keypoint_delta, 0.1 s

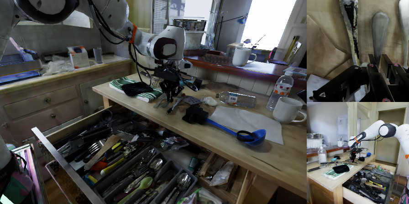R 99 376 726, 1 100 1, -81 1 59, 14. Camera 402, 1 48 88, 100 -3 0

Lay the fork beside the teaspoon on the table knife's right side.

R518463476494499515516499499
